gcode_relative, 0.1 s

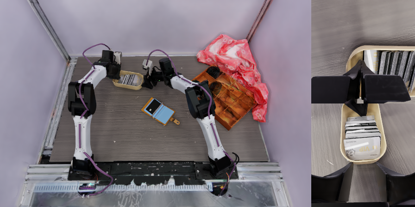R 513 51 42, 24 89 -39, 96 -27 -1, 50. L 565 214 21, 55 -17 -82, -21 -98 6, 0. Camera -158 -29 966, 49 1 -87, -1 -100 -2

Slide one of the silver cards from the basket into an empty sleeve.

T1 G91 G1 X0.0 Y0.0 Z0.0 A0.0 B0.0 C0.0 S50.0
T2 G91 G1 X-0.2 Y-0.6 Z-0.2 A-1.1 B0.5 C0.2 S0.4
